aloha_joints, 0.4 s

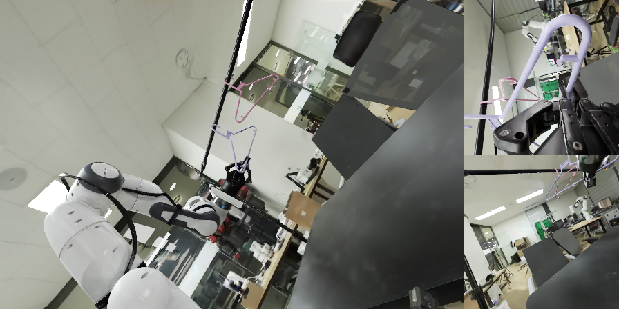R joints -2 9 38 -127 -98 91 59, 599 93 466, 64 -77 -1, 21 19 -96, 7. Camera -54 -561 353, 68 71 19, 47 -23 -85
[-0.034, 0.154, 0.656, -2.218, -1.702, 1.588, 1.038, 0.08]

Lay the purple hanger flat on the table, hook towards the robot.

[0.016, 0.479, 0.620, -2.065, -1.539, 1.349, 1.596, 0.00]
